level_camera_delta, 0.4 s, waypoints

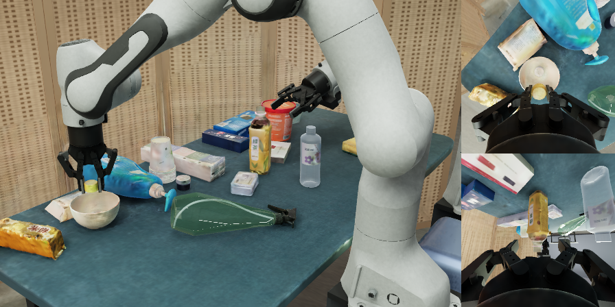R 151 477 1476, -77 45 -45, 51 0 -86, 85. L -323 542 1117, 0 100 0, 99 0 15, 30. Camera 654, 0 38 92, 100 0 0

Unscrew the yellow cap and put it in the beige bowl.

R500502499500500499501 L501505500500499500471
